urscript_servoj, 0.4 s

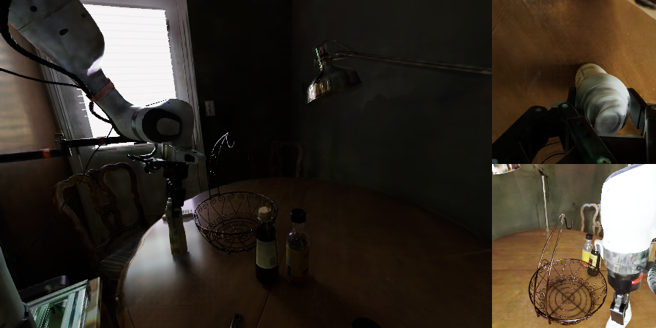R joints 28 -5 3 -145 7 129 25, 337 221 156, -21 -1 -98, -1 100 0, 52. Camera 233 -406 466, 51 82 -27, 84 -54 -5
servoj([0.4843, -0.0919, 0.0504, -2.5254, 0.1185, 2.2534, 0.4337])
rq_move(106)

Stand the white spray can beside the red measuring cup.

servoj([0.4366, -0.2317, -0.0317, -2.5888, 0.0141, 2.1590, 0.1571])
rq_move(221)
